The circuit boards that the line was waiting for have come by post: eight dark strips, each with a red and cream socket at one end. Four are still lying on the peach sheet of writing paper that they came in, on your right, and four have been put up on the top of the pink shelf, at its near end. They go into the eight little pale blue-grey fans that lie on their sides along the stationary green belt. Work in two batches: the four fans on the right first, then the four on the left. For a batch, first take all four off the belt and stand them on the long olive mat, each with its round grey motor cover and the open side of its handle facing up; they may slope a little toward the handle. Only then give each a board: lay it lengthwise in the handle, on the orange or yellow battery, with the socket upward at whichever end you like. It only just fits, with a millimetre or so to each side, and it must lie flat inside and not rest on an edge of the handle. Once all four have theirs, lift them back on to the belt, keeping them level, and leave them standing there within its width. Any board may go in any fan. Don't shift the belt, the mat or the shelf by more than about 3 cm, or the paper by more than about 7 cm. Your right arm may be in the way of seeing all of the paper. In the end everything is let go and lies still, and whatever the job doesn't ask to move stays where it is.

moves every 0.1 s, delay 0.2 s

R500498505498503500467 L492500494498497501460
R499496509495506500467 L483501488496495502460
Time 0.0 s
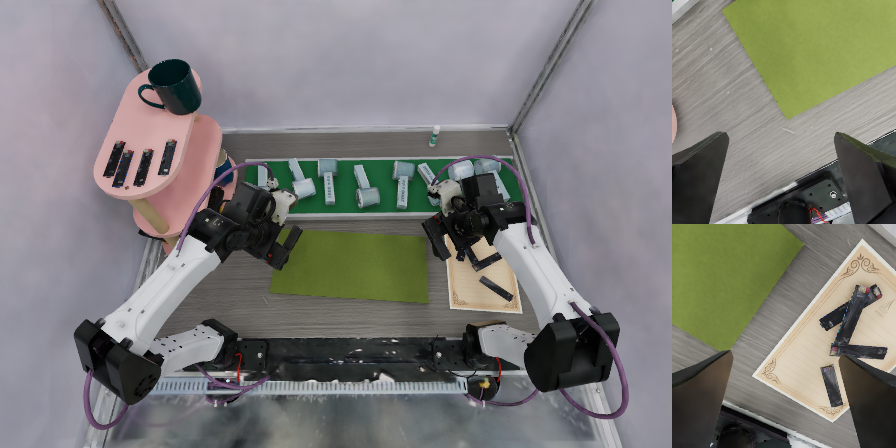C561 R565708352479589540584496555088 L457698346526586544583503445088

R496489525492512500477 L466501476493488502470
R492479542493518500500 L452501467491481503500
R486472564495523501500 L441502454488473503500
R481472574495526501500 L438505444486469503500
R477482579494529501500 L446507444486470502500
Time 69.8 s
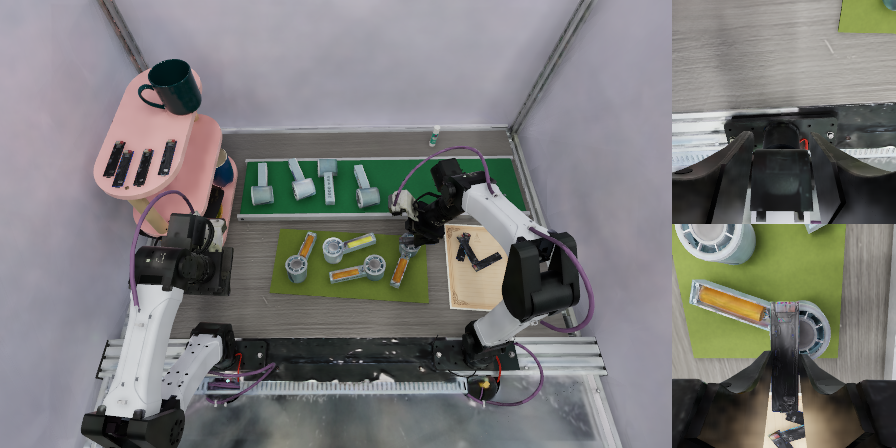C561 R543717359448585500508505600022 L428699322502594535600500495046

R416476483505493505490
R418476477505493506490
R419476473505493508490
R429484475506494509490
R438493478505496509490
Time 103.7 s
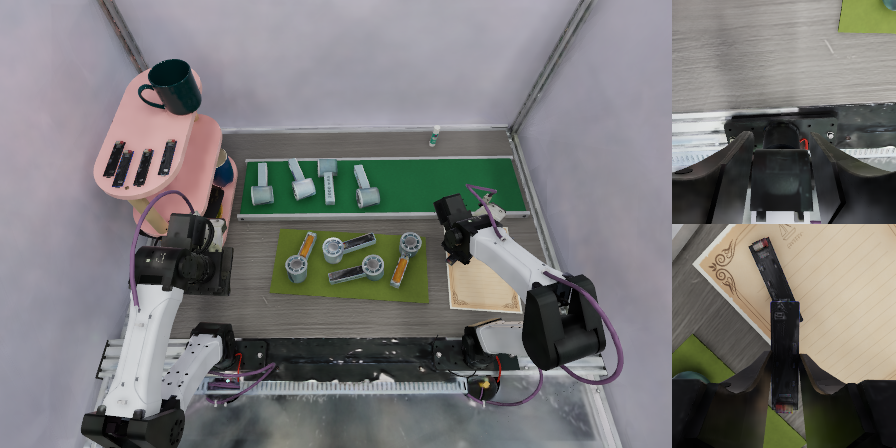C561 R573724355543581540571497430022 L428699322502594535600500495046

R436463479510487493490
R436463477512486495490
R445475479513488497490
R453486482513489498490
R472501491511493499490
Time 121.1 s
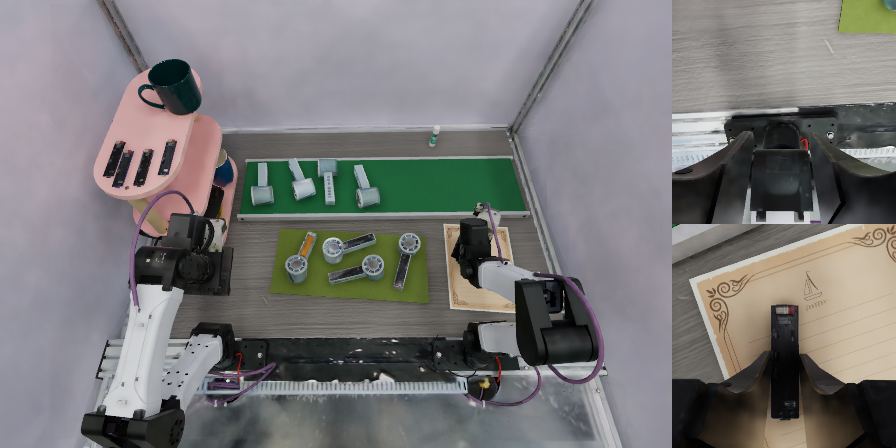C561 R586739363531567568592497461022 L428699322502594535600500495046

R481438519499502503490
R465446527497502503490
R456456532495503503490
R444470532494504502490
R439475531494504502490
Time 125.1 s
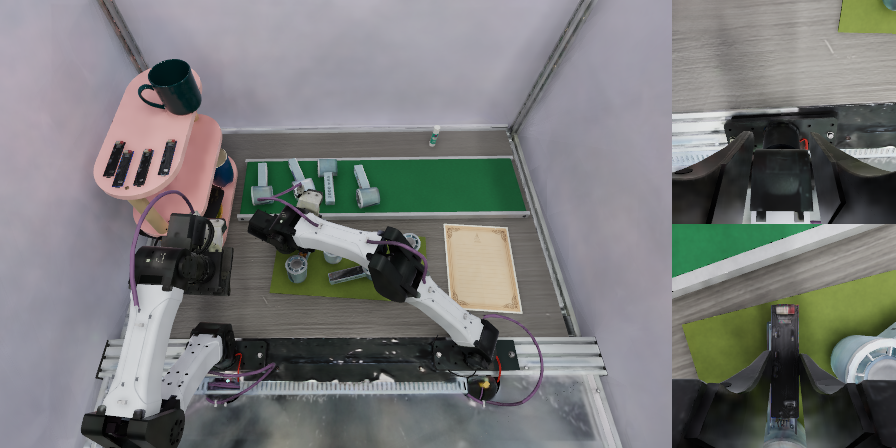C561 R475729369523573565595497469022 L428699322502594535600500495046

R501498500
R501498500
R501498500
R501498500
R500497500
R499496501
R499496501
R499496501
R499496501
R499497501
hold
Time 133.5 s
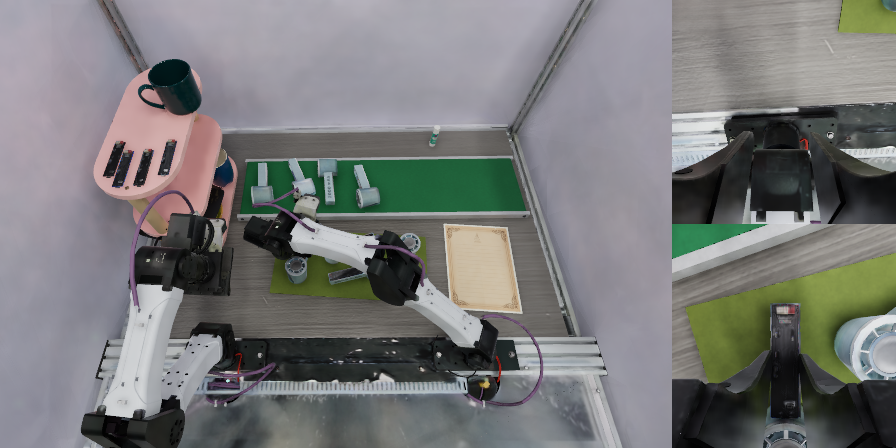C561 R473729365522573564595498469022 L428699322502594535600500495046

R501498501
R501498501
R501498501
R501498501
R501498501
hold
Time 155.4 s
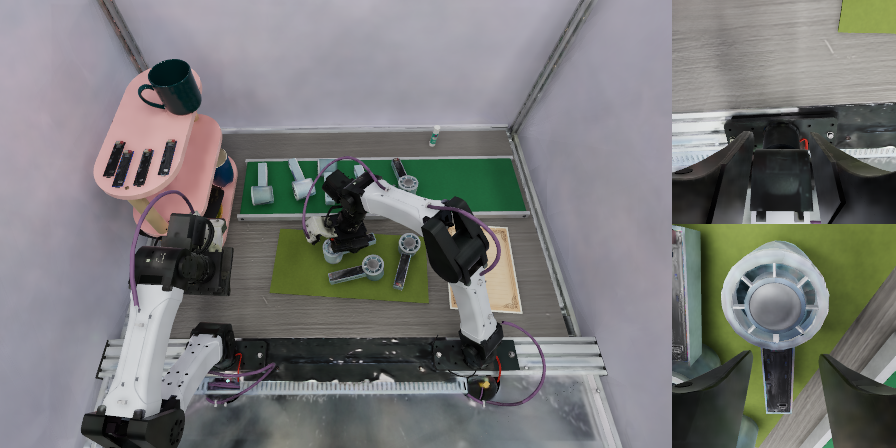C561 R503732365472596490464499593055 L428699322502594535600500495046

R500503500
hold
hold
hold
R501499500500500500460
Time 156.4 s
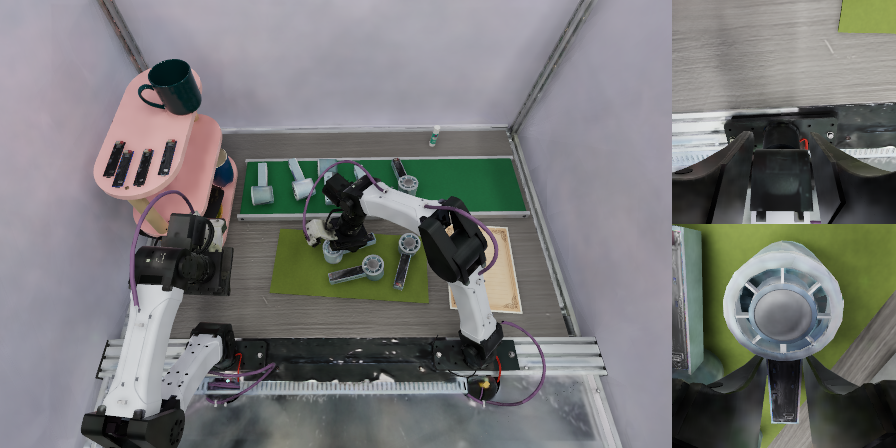C561 R504735364474596488464501593029 L428699322502594535600500495046

R503494497499500499490
R505488495498500498490
R506474495498502498490
R507459496499504498490
R512445504501512500490
R515433515505520503490
R529431529507533506490
R542433539508543506490
R556442547507551506490
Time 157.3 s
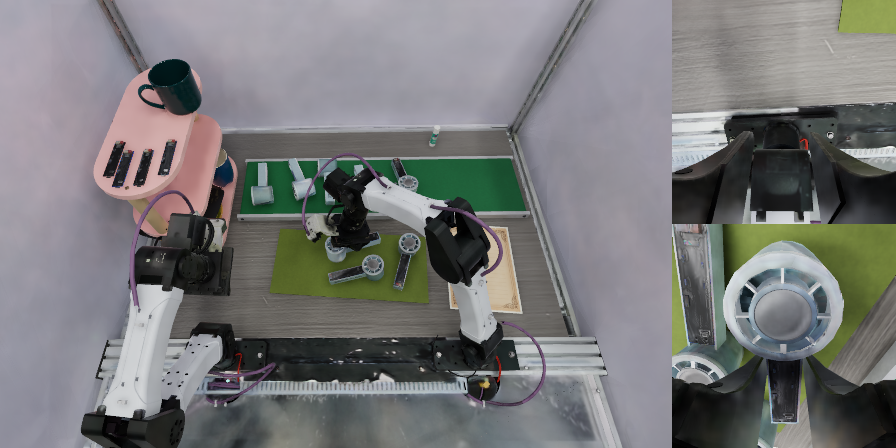C561 R507727362476596488473505596029 L428699322502594535600500495046

R561451549506555504490
R562456547506557504490
R561456547506557504490
R560453547507558504490
R560450549509558504490
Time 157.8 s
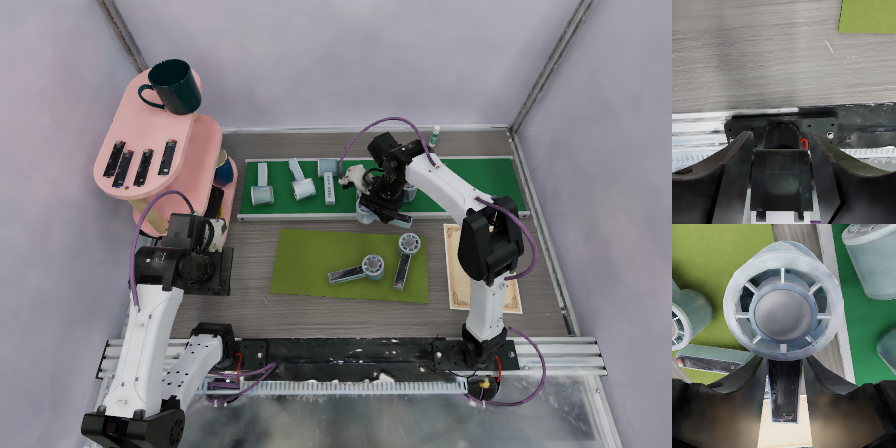C561 R529714377474596508535502594029 L428699322502594535600500495046

R561451549509558504490
R563456548507558503490
R559466550507553504490
R554478552507549504490
R542498549508538503490
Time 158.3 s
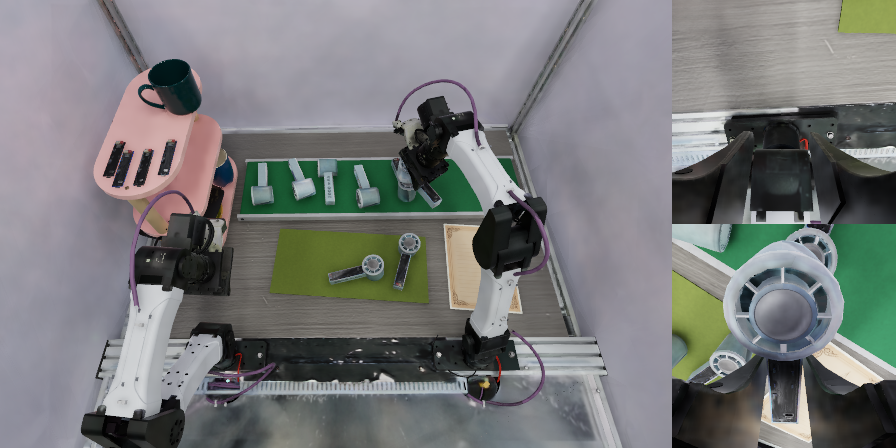C561 R552700395483594531587499549029 L428699322502594535600500495046

R532508548509529503490
R520525543509518501490
R510536544509510501490
R507541539509506500490
R507544533507504499490
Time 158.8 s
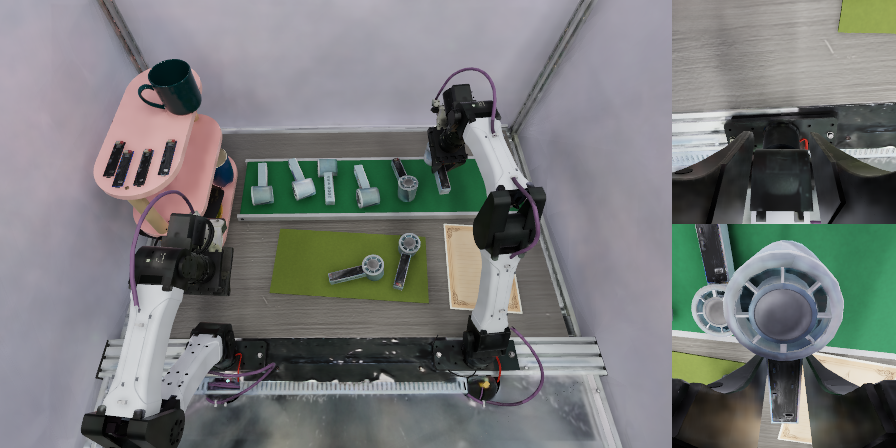C561 R565705407494593536599501512029 L428699322502594535600500495046

R506536527507503499490
R506526525508503499490
R507514522509503499490
R507509519508503499490
R507504516507502499490
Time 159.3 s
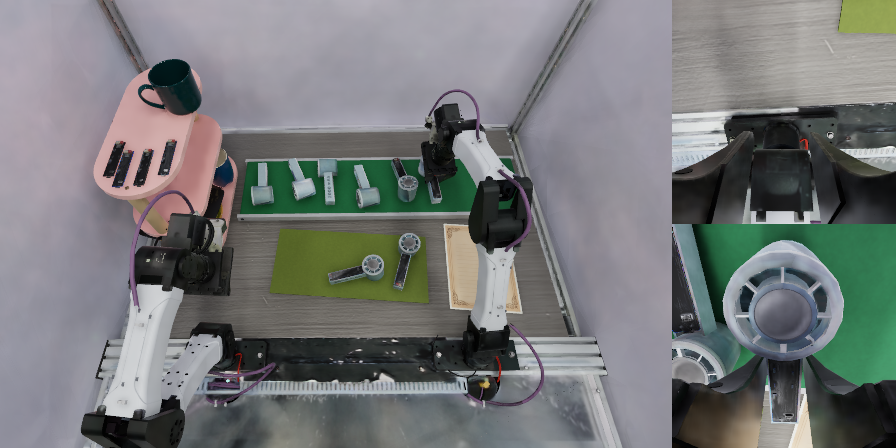C561 R565725413495594534600502510029 L428699322502594535600500495046

R507502514506502499490
R508499514506502499490
R507497513506502499490
R507496513506502499490
R508495513506502499490
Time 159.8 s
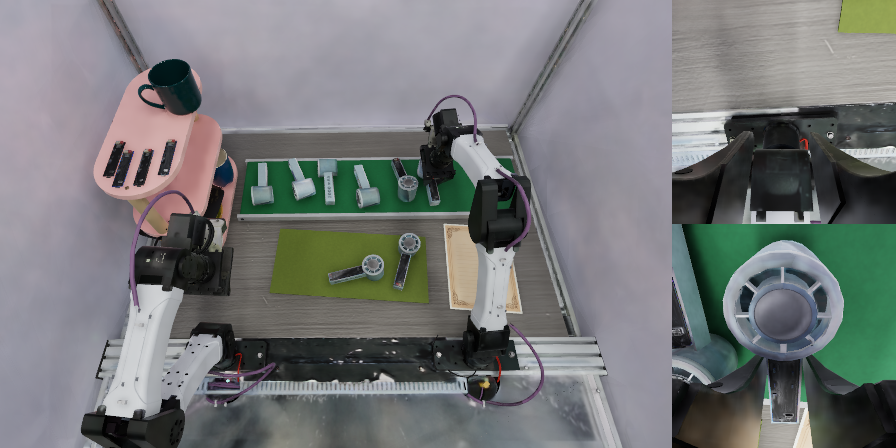C561 R565728413495593536600502510029 L428699322502594535600500495046

R508494513506502499490
R507494513506502499490
R507494512505502499490
R505495509504502499490
R503496506
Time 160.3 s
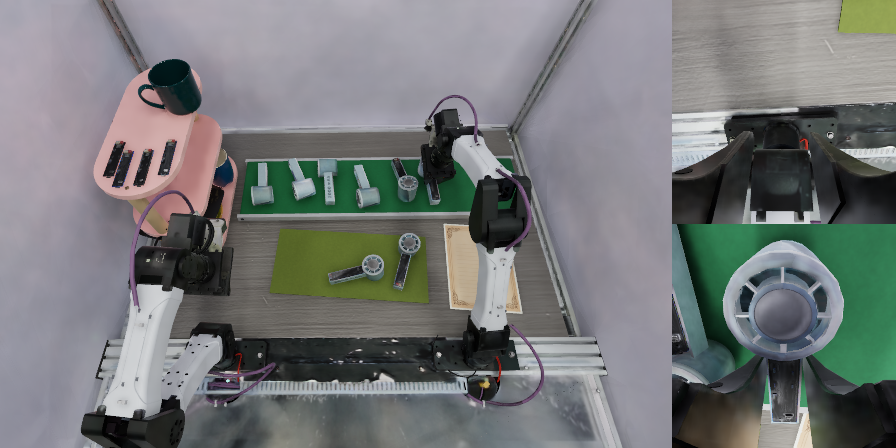C561 R565728415495592538600502509029 L428699322502594535600500495046

R500496504
R499496502
R499497501
R499497501
R499497501
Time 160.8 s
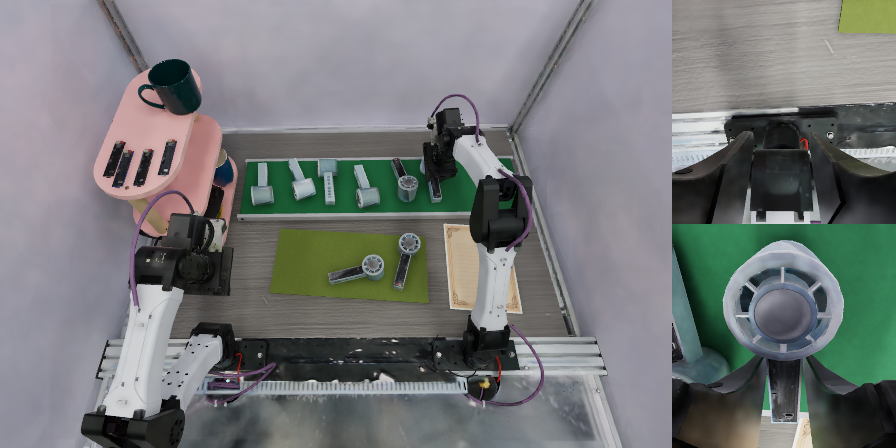C561 R567728416497592540600500507029 L428699322502594535600500495046

R499497501
R499497501
R500497501
R500497501
R500497501
R499497501
R499498501
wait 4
R500501500
R500502501
R500504502
R500507502
R499510500
R499512499
R500513499499500500516
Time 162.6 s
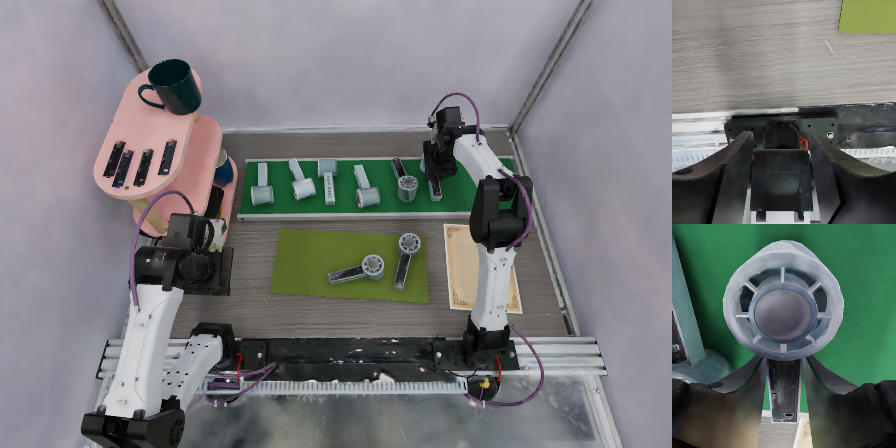C561 R567727417497591541600500507029 L428699322502594535600500495046

R500514497499500500516
R501512494497500500514
R501511490496500500500
R501505485494500499500
R501499481493500499500
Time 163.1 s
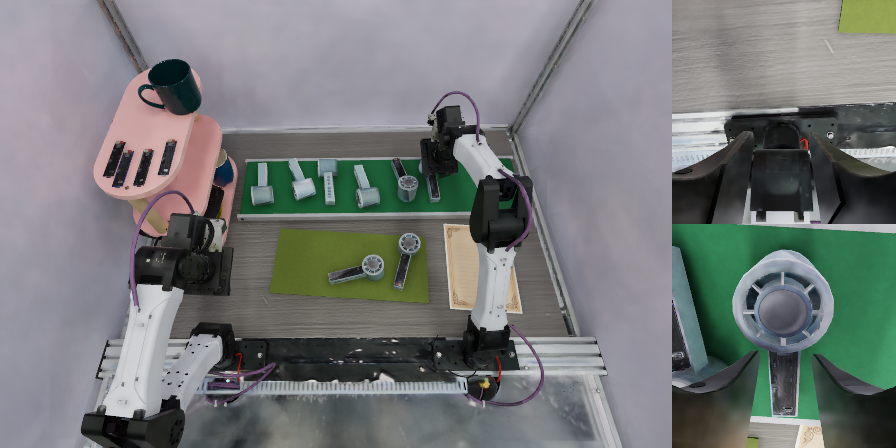C561 R566726419496590544600501507044 L428699322502594535600500495046

R501484477493500499500
R503470475494500499500
R501451471496499500500
R500437467499498500500
R489439460499492500512
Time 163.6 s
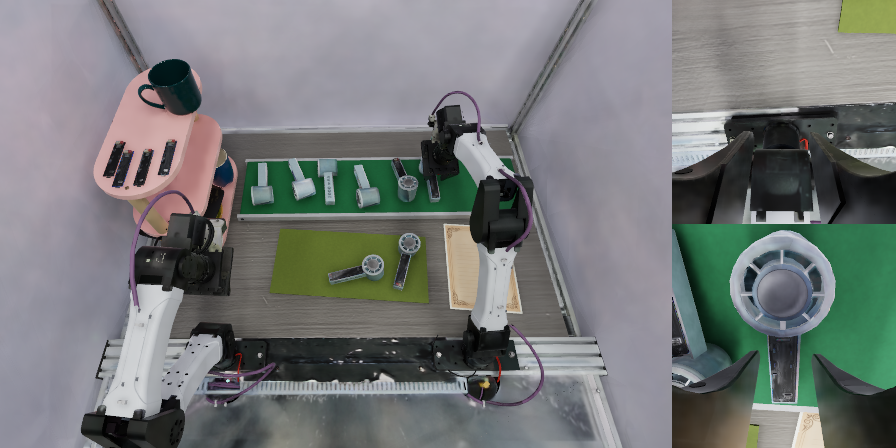C561 R567724416497592540600501507044 L428699322502594535600500495046

R478447454498485500512
R457469449496473499509
R439487445493463498500
R426504438491454497500
R423514433490449497500
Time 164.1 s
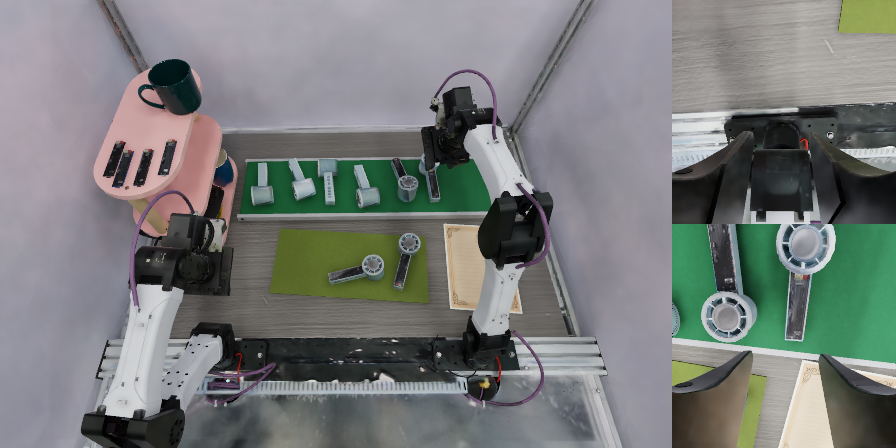C561 R561701407493589546598499518055 L428699322502594535600500495046

R426517428491446497500
R431514426493445497500
R435511423495444498500
R439509419496444499500
R445511415496443500500
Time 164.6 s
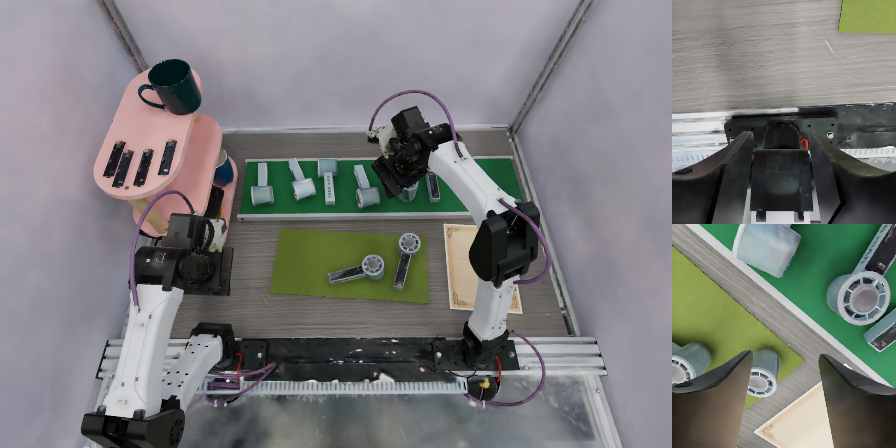C561 R531702387472591531571498571055 L428699322502594535600500495046

R450512412496443500500
R457518417497447501500
R463523422498452502500
R474536437498462502500
R480545453499471503500
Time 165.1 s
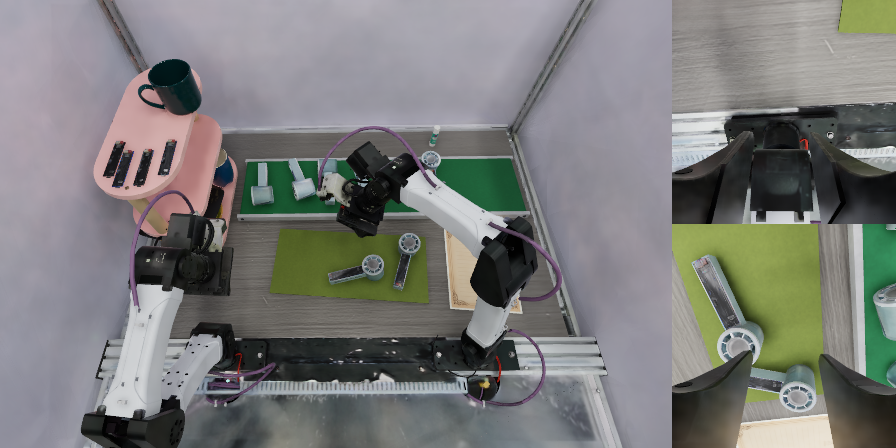C561 R509703360459591509513496599055 L428699322502594535600500495046

R491550469498481502500
R498551478497488501500
R501540484496492500500
R502531485496494500500
R501522486496494500500
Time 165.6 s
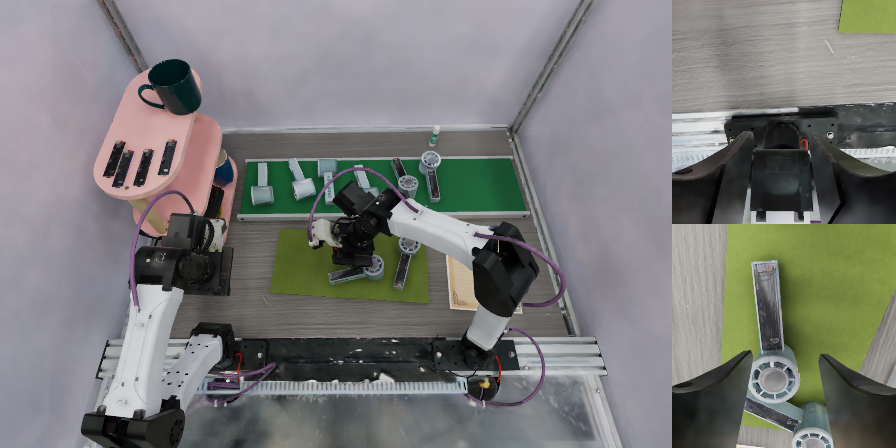C561 R504718347459591497487497599055 L428699322502594535600500495046

R503519484495495499500
R504517483494495498500
R504516483494495498500
R505516483494495498500
R505516483494495498500
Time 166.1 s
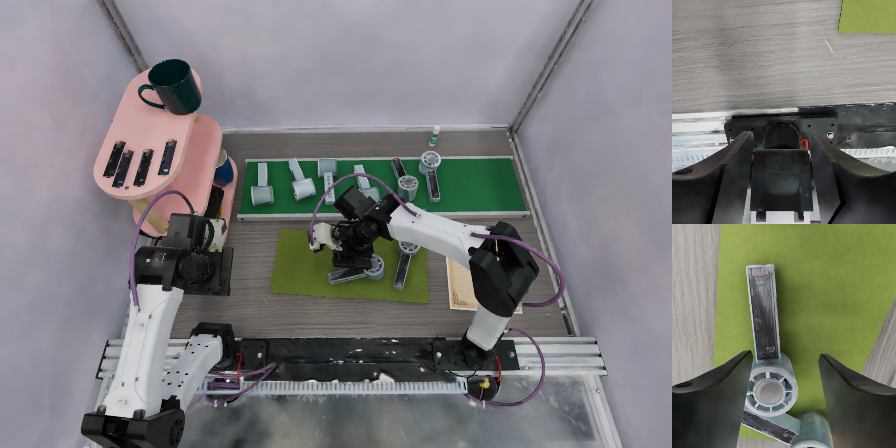C561 R504721348457590498486495599055 L428699322502594535600500495046

R504514484494496498500
R502509489496497498500
R501505494497498499500
R502504497
R503503499
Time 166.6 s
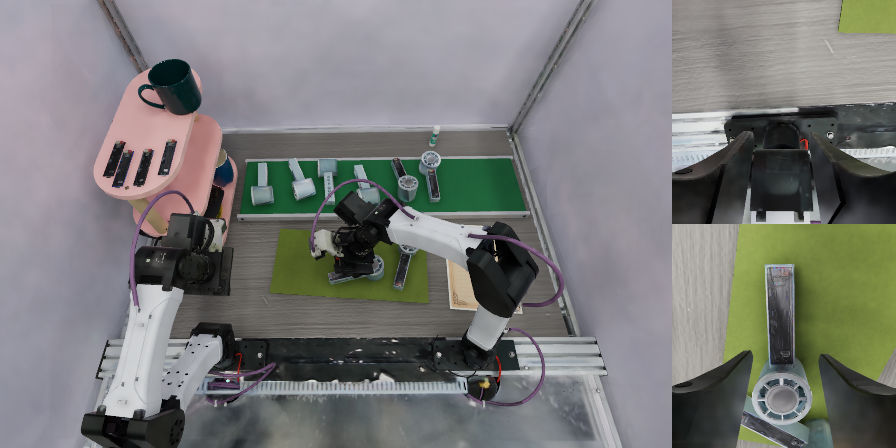C561 R504724344458590493482499598055 L428699322502594535600500495046

R503502499
R503501500
R503500500
R503500500
R502500500
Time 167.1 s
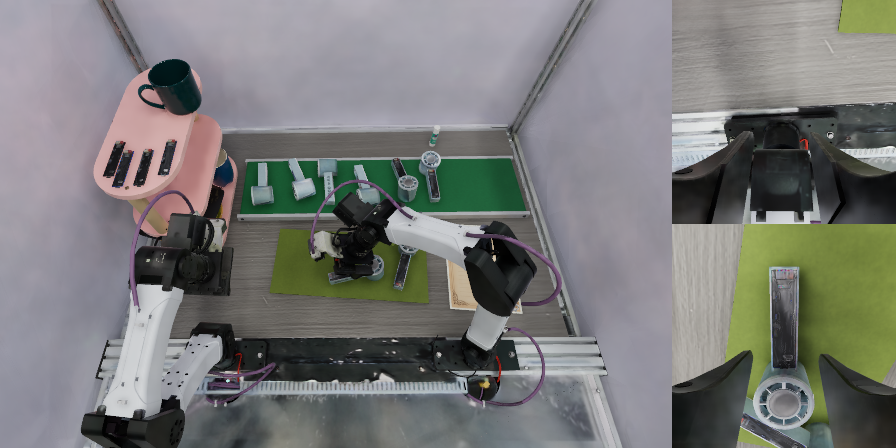C561 R504724343458590491481500598055 L428699322502594535600500495046

hold
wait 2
R498503503501501501500
R494506505502501502500
R492515505
R489523505502500502500
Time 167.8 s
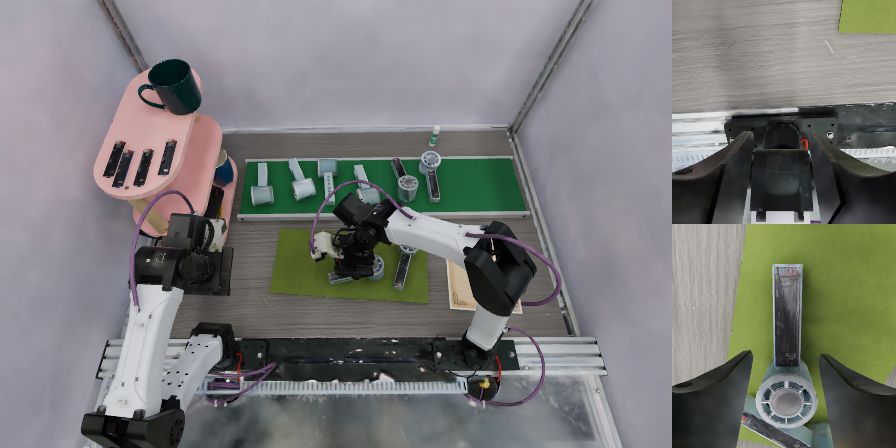C561 R504725343459591491481501598055 L428699322502594535600500495046

R490527503
R490526502502500502500
R490518500502500502500
R490511501502500502500
R490505501503500502500
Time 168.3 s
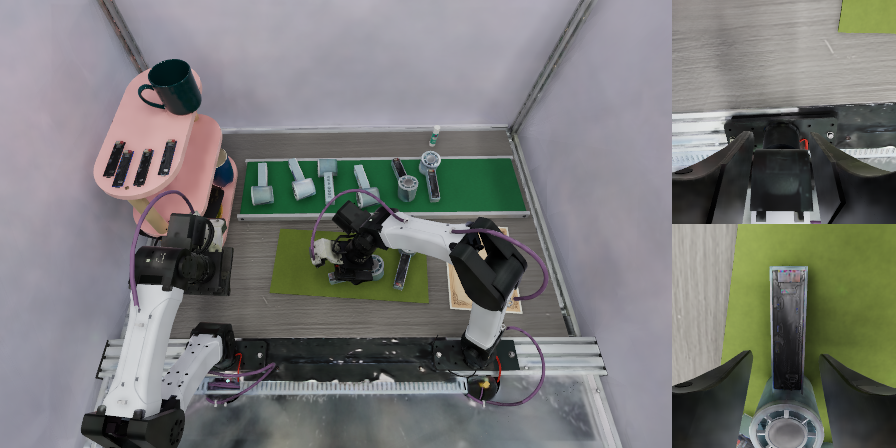C561 R505734342461591489481503598055 L428699322502594535600500495046

R492502502503500502500
R493501501502501502500
R494501502
R495501502
R495501501
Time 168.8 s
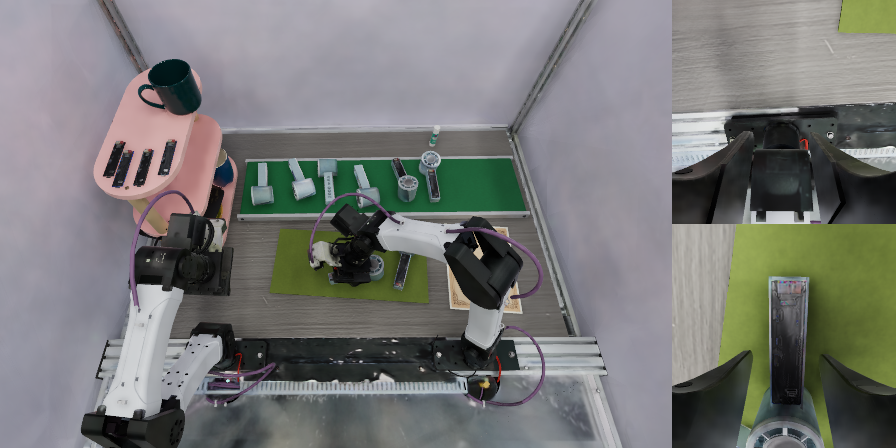C561 R503736342460591489480503598055 L428699322502594535600500495046

R496501501
R497500501
R498500501
hold
hold
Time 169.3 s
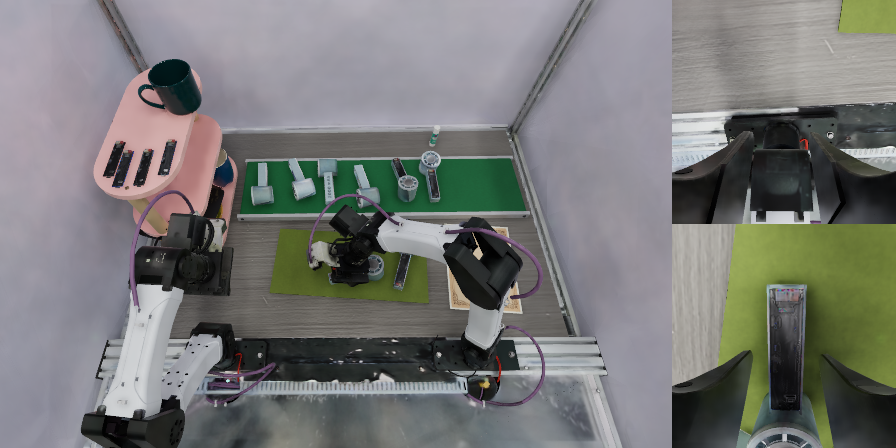C561 R502736342459590490480502598055 L428699322502594535600500495046

hold
hold
R501500500500500499460
R501500500500500500460
R501500500500499500471
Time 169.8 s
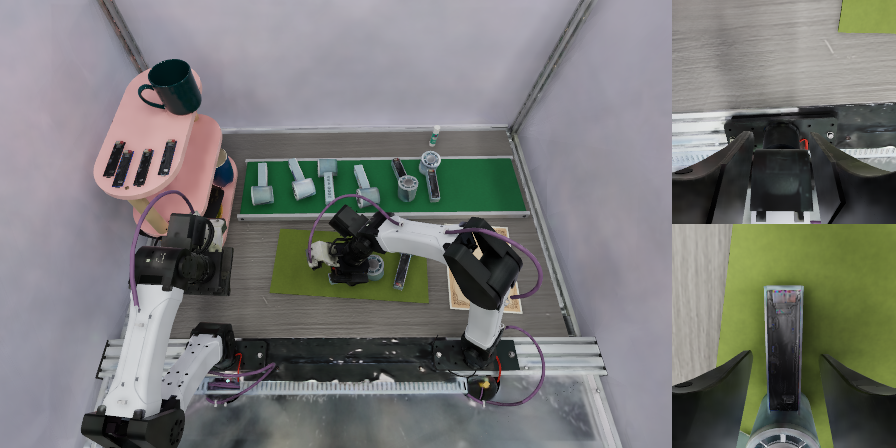C561 R502736343459591491481501598050 L428699322502594535600500495046

R501500500500499500487
R501500500500499500487
R501500500500500500487
R503495498499500499490
R506489496498500498490
R507476492498500497490
R508462488498501497490
R508446487499503498490
R505431490502506502490
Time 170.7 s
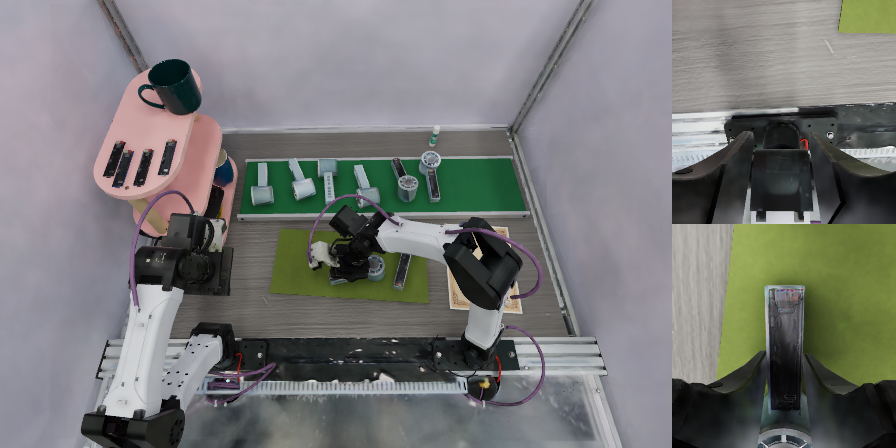C561 R502736342459591491481502598029 L428699322502594535600500495046

R511430502505513505490
R521437511505520505490
R540454528503529503490
R554467544501536501490
R564476556501541500490
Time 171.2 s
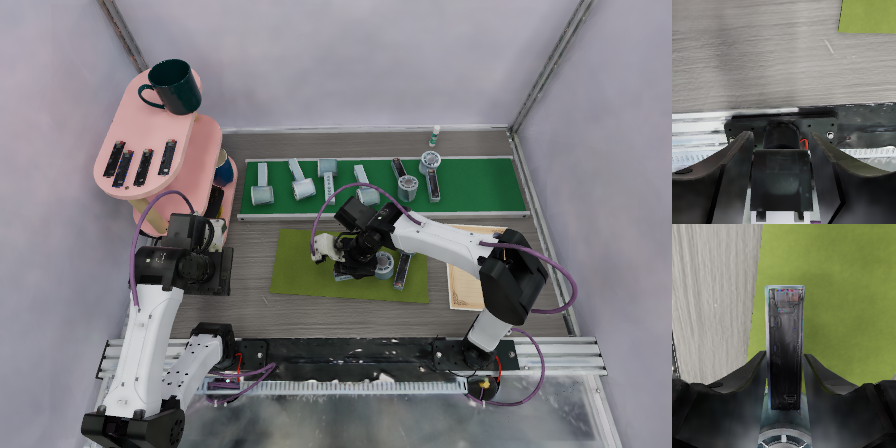C561 R507719339459591494490502599029 L428699322502594535600500495046

R568480557500543499490
R568480555501543499490
R567478555501543500490
R566475558503543500490
R564473562504543501490
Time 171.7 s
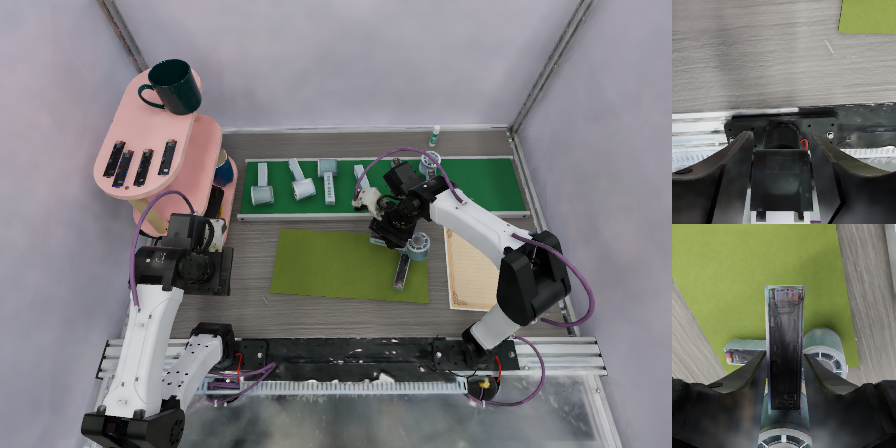C561 R530715357463592512536503593029 L428699322502594535600500495046

R565477563503543500490
R567482560501544499490
R568483558500544499490
R569482557500545499490
R567481558501543499490
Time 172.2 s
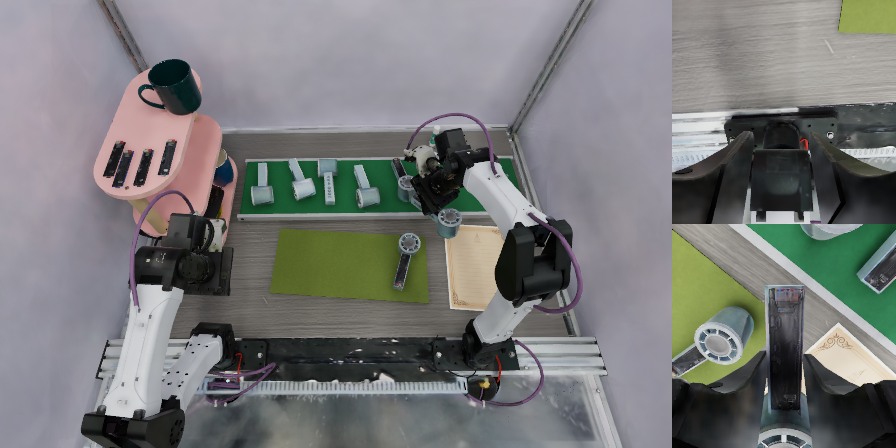C561 R558711382477592531583502556029 L428699322502594535600500495046

R566481559502542499490
R557490557503535499490
R549498555504530499490
R533511550504521499490
R523518548504514499490
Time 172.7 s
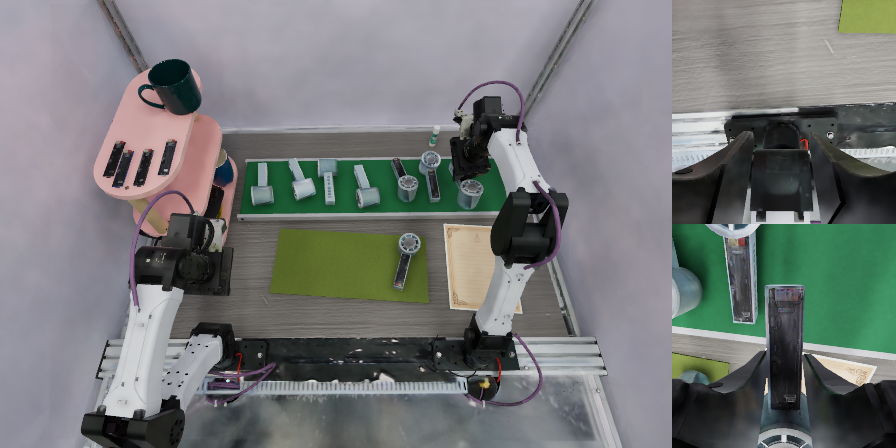C561 R582710406495592538599501511029 L428699322502594535600500495046

R512521542505508499490
R508518539507505499490
R507511531508504499490
R507503528510503499490
R506496523510503498490
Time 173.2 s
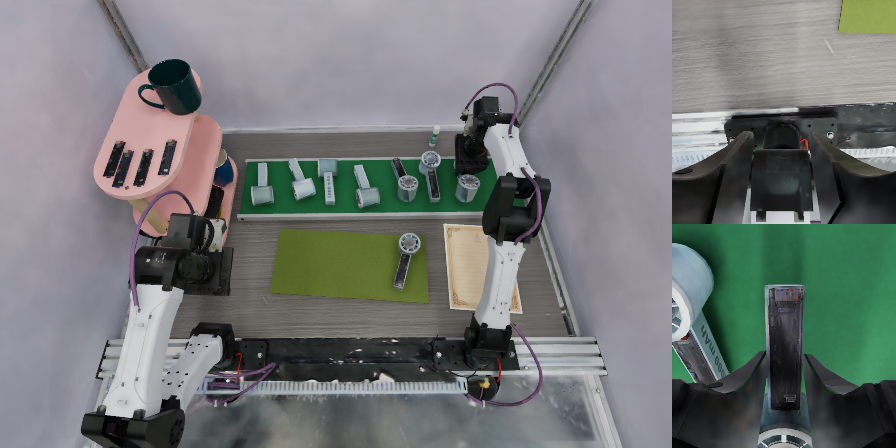C561 R588723418499594535600501498029 L428699322502594535600500495046

R506495518509503498490
R506497512506503498490
R505499507504503499490
R505496507504503499490
R505494507504502499490
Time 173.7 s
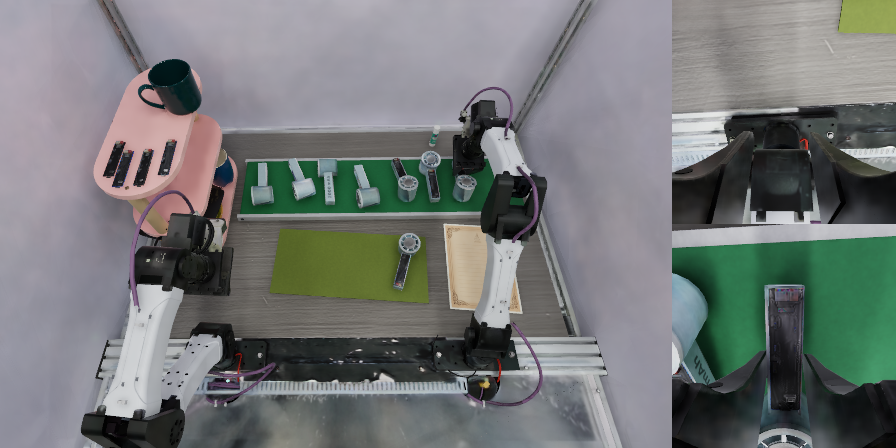C561 R588729422500592538600501497029 L428699322502594535600500495046

R505493507504502499490
R505492507504502499490
R505492507504502499490
R505492507504502499490
R505493507504502499490
R504493506503502499490
R503493504503501499490
